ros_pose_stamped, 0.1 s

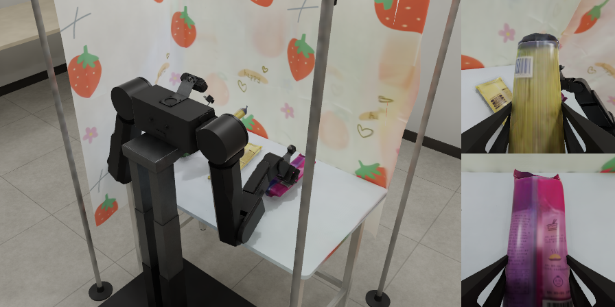R 435 -173 42, 63 0 -77, 1 -100 1, 77. L 371 105 204, 60 -75 -28, -59 -65 48, 65. Camera -909 -1002 1225, 63 53 -56, 64 -76 0
right_pose: {position: {x: 0.4350, y: -0.1727, z: 0.0422}, orientation: {x: 0.942, y: 0.006, z: 0.336, w: 0.005}}
right_gripper: {position: 0.0768}
left_pose: {position: {x: 0.3705, y: 0.1046, z: 0.2045}, orientation: {x: 0.785, y: -0.148, z: 0.458, w: 0.390}}
left_gripper: {position: 0.0650}

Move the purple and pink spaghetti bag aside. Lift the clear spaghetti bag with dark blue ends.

right_pose: {position: {x: 0.4369, y: -0.1738, z: 0.0166}, orientation: {x: 0.943, y: 0.004, z: 0.334, w: 0.001}}
right_gripper: {position: 0.0366}
left_pose: {position: {x: 0.3854, y: 0.0865, z: 0.2382}, orientation: {x: 0.734, y: -0.147, z: 0.489, w: 0.447}}
left_gripper: {position: 0.0247}
